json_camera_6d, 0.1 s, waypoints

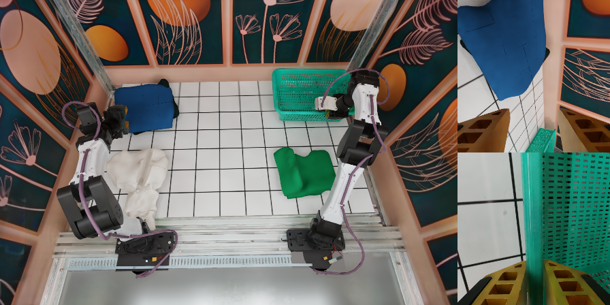R 421 -164 1058, -20 22 96, 3 -97 23, 13. L -387 -133 936, 11 -46 88, 6 -88 -47, 41. Camera 946, -1 -49 -87
{"right": {"position": [0.421, -0.164, 1.058], "rotation": [-0.980, -0.070, -0.184, 0.026, -0.973, 0.228], "gripper": 0.013}, "left": {"position": [-0.387, -0.133, 0.936], "rotation": [-0.992, -0.108, 0.071, 0.062, -0.881, -0.470], "gripper": 0.041}}

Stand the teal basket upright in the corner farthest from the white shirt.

{"right": {"position": [0.415, -0.163, 1.054], "rotation": [-0.973, -0.044, -0.228, -0.008, -0.975, 0.223], "gripper": 0.000}, "left": {"position": [-0.387, -0.133, 0.936], "rotation": [-0.992, -0.104, 0.065, 0.062, -0.881, -0.469], "gripper": 0.042}}
